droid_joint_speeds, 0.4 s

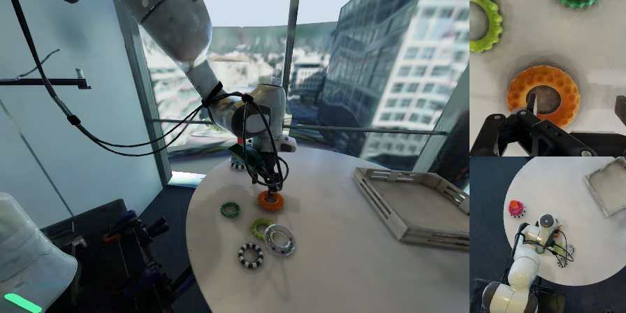R joints -12 30 0 -116 -2 145 2, 591 -121 31, -1 -1 -100, 18 98 -1, 87. Camera 212 -430 424, 56 68 -47, 77 -64 -1

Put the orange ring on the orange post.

[0.00, 0.01, 0.00, 0.01, 0.00, 0.00, 0.00, 0.01]
